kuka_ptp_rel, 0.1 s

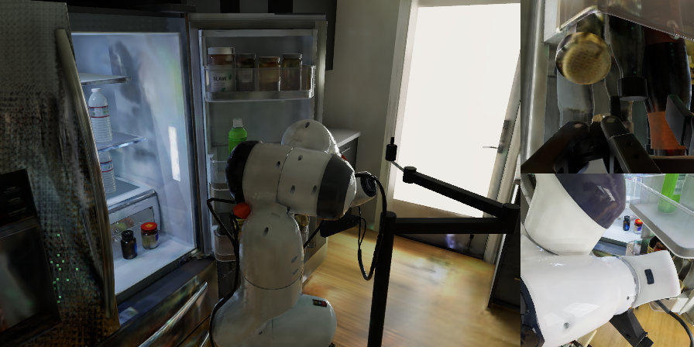R joints -48 -18 -22 -143 69 138 -107, 292 -455 234, 81 -18 -56, 23 97 2, 40. Camera -406 456 789, 65 -68 -34, -72 -69 0

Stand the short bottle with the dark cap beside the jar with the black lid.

PTP_REL {A1 -0.06, A2 -0.01, A3 0.07, A4 -0.05, A5 0.24, A6 0.00, A7 -0.30}
GRIP(40.4)
